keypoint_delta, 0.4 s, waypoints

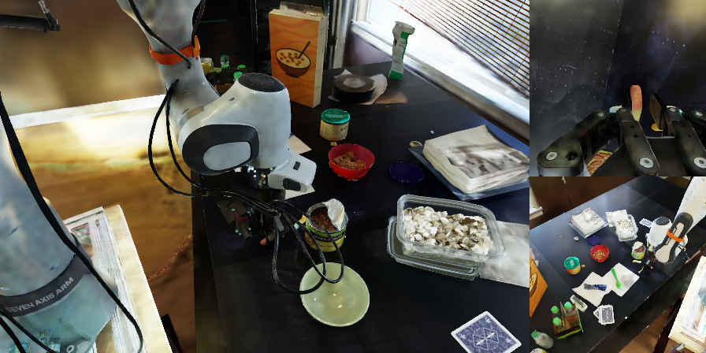R -12 533 442, -1 100 0, -44 -1 90, 28. Camera 553, -2 64 77, 100 3 0

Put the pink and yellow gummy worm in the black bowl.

R504506501504500495500500503
